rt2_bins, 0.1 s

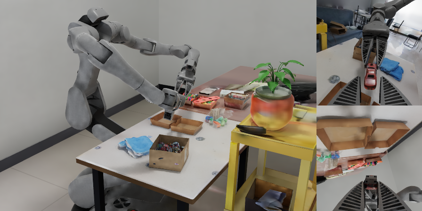R 439 20 180, -14 93 -33, -97 -7 21, 27. L 430 94 185, 5 -90 -43, -95 -18 25, 41. Camera 965 -1730 818, -32 88 -34, 94 34 0

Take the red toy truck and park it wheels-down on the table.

0 128 128 128 128 128 128 213 129 127 128 128 128 128 167
